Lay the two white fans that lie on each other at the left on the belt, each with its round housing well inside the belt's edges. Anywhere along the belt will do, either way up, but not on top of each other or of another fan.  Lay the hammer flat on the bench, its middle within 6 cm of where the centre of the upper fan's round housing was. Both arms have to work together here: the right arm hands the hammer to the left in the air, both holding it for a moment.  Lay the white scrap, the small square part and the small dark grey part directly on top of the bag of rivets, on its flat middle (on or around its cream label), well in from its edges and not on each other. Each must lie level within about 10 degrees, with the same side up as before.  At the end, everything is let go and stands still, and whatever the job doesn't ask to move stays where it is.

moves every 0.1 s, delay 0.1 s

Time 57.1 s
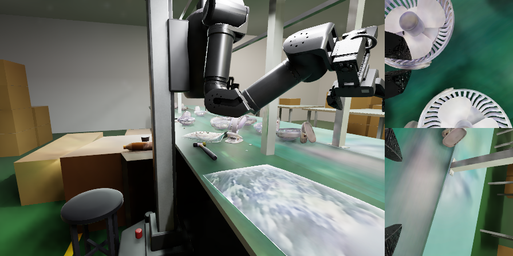C510 R635517401564558551562500422092e528510408 L592552628507600498406507533014e516474598

hold
hold
L500506500
L500512500
L499510500
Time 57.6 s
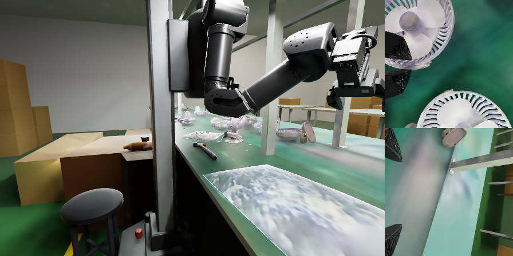C510 R635517401564558551562500422092e528510408 L593553628508600498406508533014e516474598

L500509500
L500510501
L499508500
L499503500500500501517
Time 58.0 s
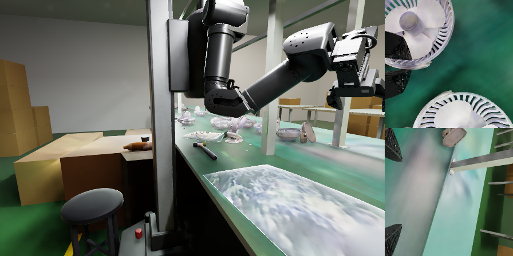C510 R635517401564558551562500422092e528510408 L593557627507600498406508533014e517475597

L499502500500500501517
L499501500500501501514
L498501501500501501506
L499501501
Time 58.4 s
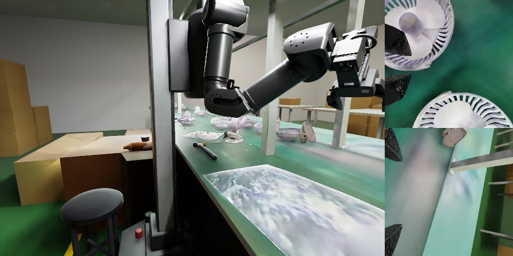C510 R635517401564558551562500422092e528510408 L593557627507600497406507533028e518475597

hold
hold
hold
L499494500
L499488500
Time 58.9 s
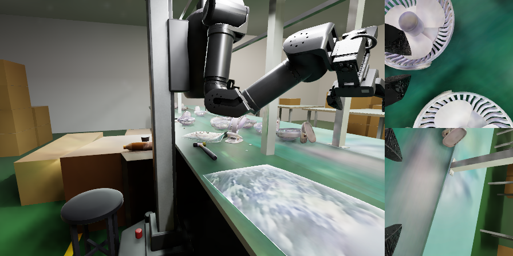C510 R635517401564558551562500422092e528510408 L593557627506600497406507534029e518474597

L499485502
L498485503
L498490503
L499490503
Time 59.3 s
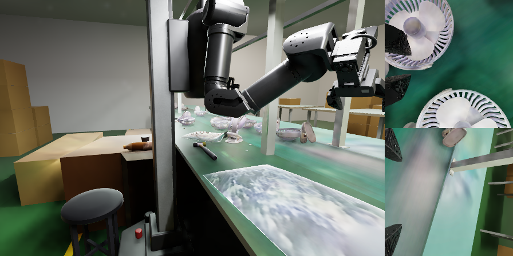C510 R635517401564558551562500422092e528510408 L592552627506600497406507534029e516474598

L498487502
L499484502e492491507
L498488502e492491507
L497494503
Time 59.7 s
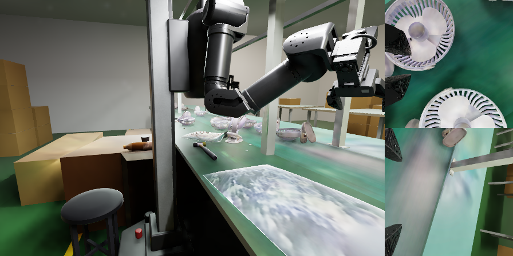C510 R635517401564558551562500422092e528510408 L592547627507600497406507533029e515472600

L499498501
hold
hold
L499498502e499498501
L499496506501499500500e497495503
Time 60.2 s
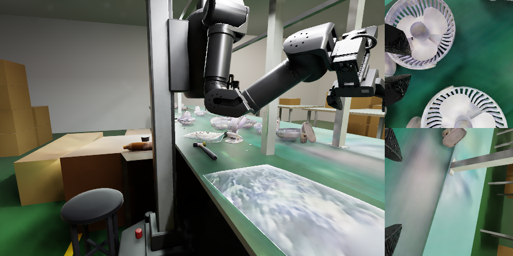C510 R635517401564558551562500422092e528510408 L592547627506600497406507534029e514471601

L498492511503498500500e495489506
L496489516504497500500e492484509
L492488521504497500500e490479511
L486488526504495500500e487475512
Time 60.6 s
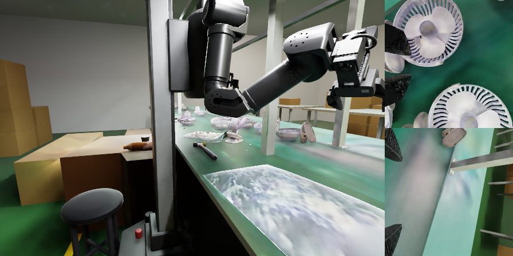C510 R635517401564558551562500422092e528510408 L591543632507600501405506531029e512466603

L478488531504493501500e483472512
L469490534505491502500e479470512
L460493538505488502500e474469510
L449496539504486503500e471469508
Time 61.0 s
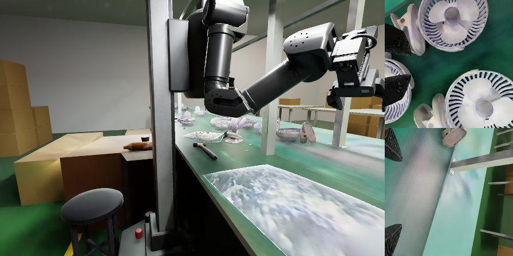C510 R635517401564558551562500422092e528510408 L583539644507600506402505519029e504455608

L439499541503484503500e468470505
L430502540503482502500e465472502
L422504538502480502500e462474499
L416506532501479503500e462478496
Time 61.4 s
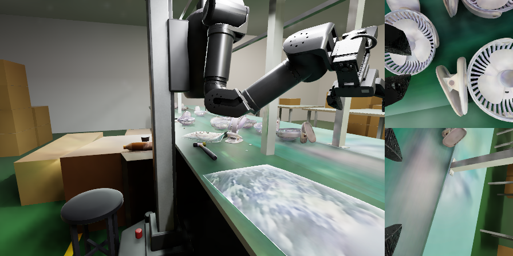C510 R635517401564558551562500422092e528510408 L559539659503599511400504495029e491443609

L414508526501478502500e462481494
L416510519501478502500e463485491
L420511512500480502500e466489490
L430511505500482501500e470491490
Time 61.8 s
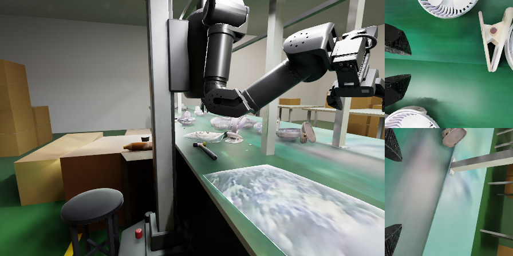C510 R635517401564558551562500422092e528510408 L526542669497599512406502465029e477436607

L441510502500485500500e475493490
L456508499500489500500e482496492
L473505499500493500500e489498495
L490502498e496499498
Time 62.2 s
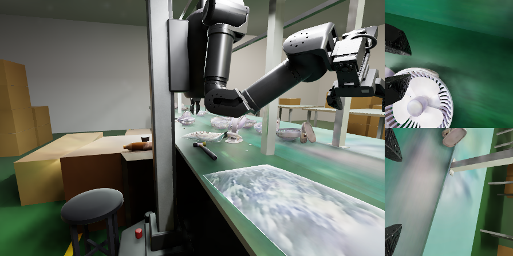C510 R635517401564558551562500422092e528510408 L506545671495599512414502449029e468434604

hold
hold
hold
hold
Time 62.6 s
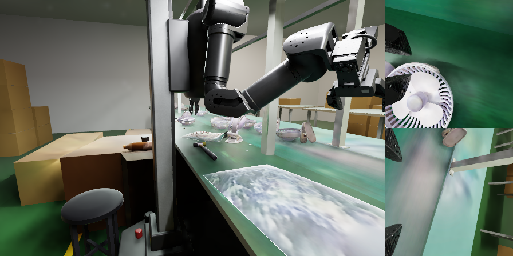C510 R635517401564558551562500422092e528510408 L504546670495599511415502447029e467434604

L499505501
L499511501500500501500
L497516500500500503500
L498517499
L498511499
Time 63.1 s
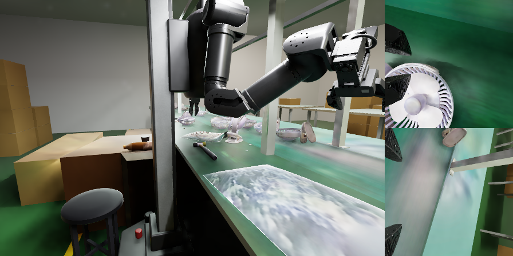C510 R635517401564558551562500422092e528510408 L503550671494599512416501446029e469435604

L497510500
L498513501
L498516500
L498514500
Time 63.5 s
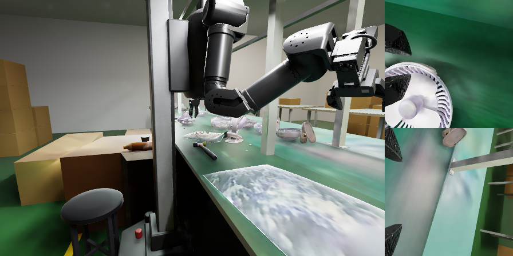C510 R635517401564558551562500422092e528510408 L503554671494599512416501446029e471437605

L498508500500500501470
L499503499500500501470
L499501499500500501479
L500501499500501500486
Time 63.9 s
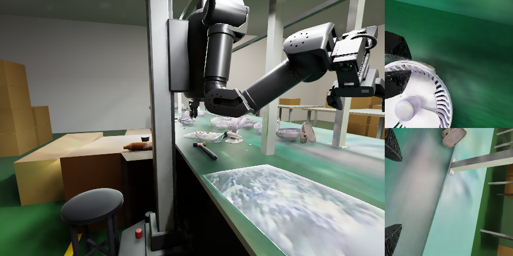C510 R635517401564558551562500422092e528510408 L502557671493599512416501446014e473438606

L500501499500501500486
L500501499500501500486
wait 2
L500495499
L500489499
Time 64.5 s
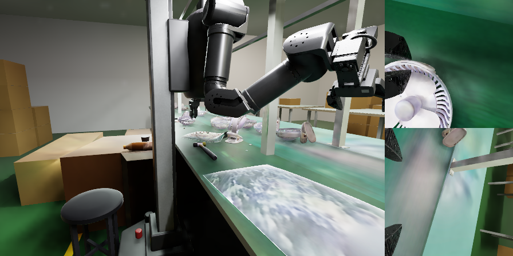C510 R635517401564558551562500422092e528510408 L503557671493599513416501446014e473438606

L500485500
L501487502
L501486502
L501484502
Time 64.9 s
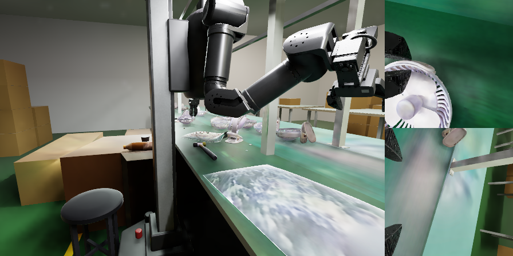C510 R635517401564558551562500422092e528510408 L502552670492599512415500447014e470436605

L502482503
L502483503
L502483502
L501487502
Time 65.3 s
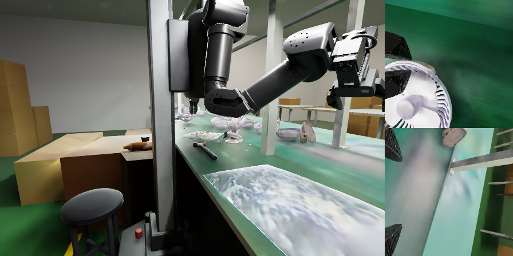C510 R635517401564558551562500422092e528510408 L502547670492599512415500447014e467434604

L501487502
L501485502
L501483503
L502489502
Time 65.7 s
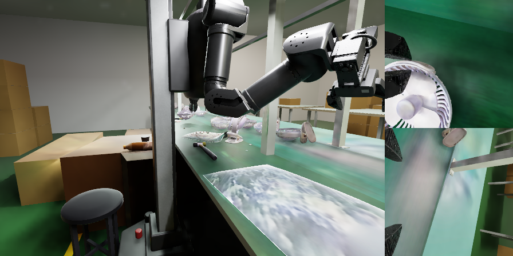C510 R635517401564558551562500422092e528510408 L502542670492599512415500447014e465432603

L501495502
L501498502
L500498502
L500498502
L501498502
L500498502
hold
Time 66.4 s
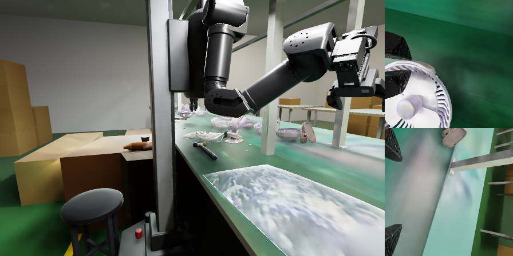C510 R635517401564558551562500422092e528510408 L502540671493599512415501447014e465431602

hold
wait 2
L505499497500502500490e500500500
L519496487499508499490e497499499
L539491474498517496490e494499497
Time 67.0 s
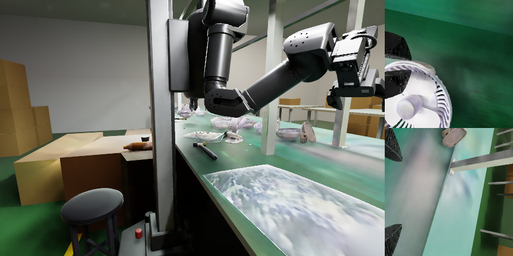C510 R635517401564558551562500422092e528510408 L502539671493599513415500448014e465431602

L555484462498526494490e491499495
L561475453500532494490e489499494
L563468445502537494490e487499492
L560461441506541495490e486500491
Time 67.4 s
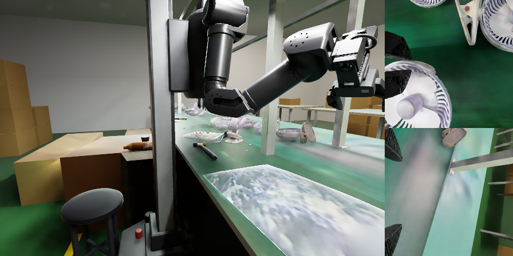C510 R635517401564558551562500422092e528510408 L524532654504599512401505486014e461431600

L552457442510542496490e485501490
L542455445514541496490e484503490
L532456452517539497490e484504489
L523459459519535499490e486505490
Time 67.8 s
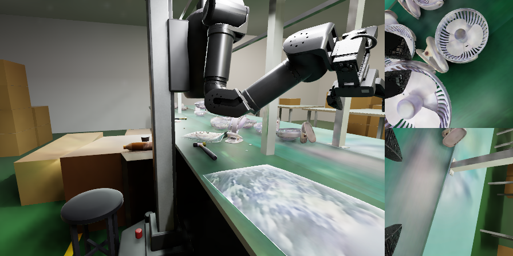C510 R635517401564558551562500422092e528510408 L542515632517596522411505545014e455432596

L516464467520529500490e488505491
L511470475518523500490e490505492
L508477483514517500490e492505494
L505485490509510499490e495503496
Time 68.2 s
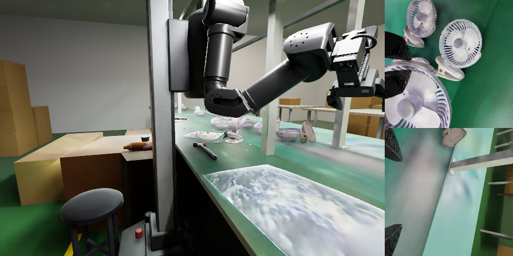C510 R635517401564558551562500422092e528510408 L547502621528588538435488575014e450433593

L503494495504504499490e497501498
L501499498
hold
hold
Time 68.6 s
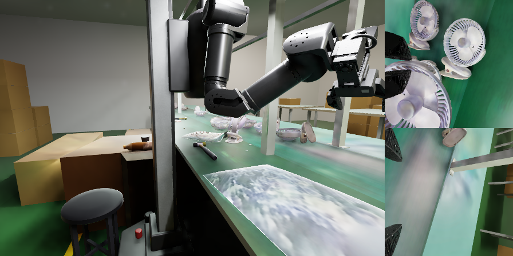C510 R635517401564558551562500422092e528510408 L548500619531585542439484578014e449434592

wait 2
L504502497499502500490e503501502
L514508492498506499490e508504507
L528517484497511498490e516507513
L539526473496516498490e525510519
L546532463495522499490e533512523
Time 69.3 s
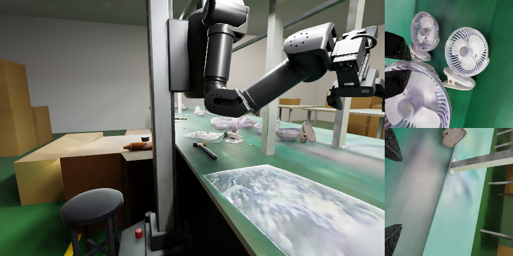C510 R635517401564558551562500422092e528510408 L556504615537586536448487585014e454436595

L548537453494526500490e540512524
L546540446495529501490e546510524
L539543441496532503490e551508522
L529544439497534506490e555504519
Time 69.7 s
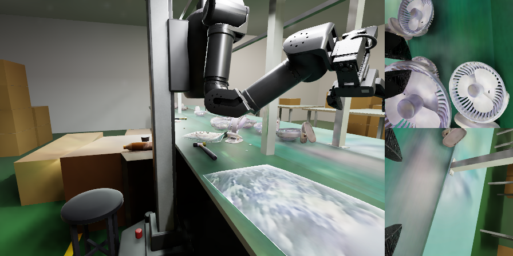C510 R635517401564558551562500422092e528510408 L575519596548587513484493599014e469440604

L518544443499534508490e557500515
L507543451501534509490e556496511
L495542461503533512490e554493506
L486539474505530513490e552489503
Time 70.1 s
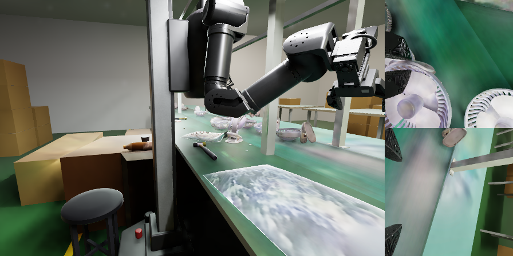C510 R635517401564558551562500422092e528510408 L583533577542591493528494596014e489440610

L484532489507527513490e546485499
L482526499508522512490e539486497
L483519505508518510490e532488496
L485513507506513508490e523490496
